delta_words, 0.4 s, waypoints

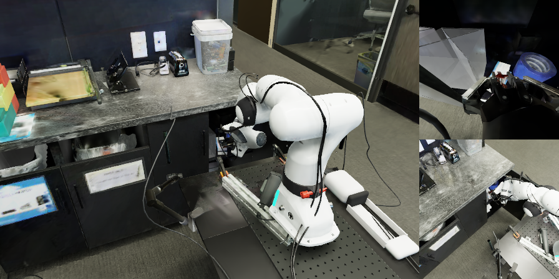R 83 1017 1463, -48 50 72, 83 -1 56, 38. Camera 1097, 0 57 82, 100 0 0

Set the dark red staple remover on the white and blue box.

R left 4 down 1 away 1 ccw 1 close 38
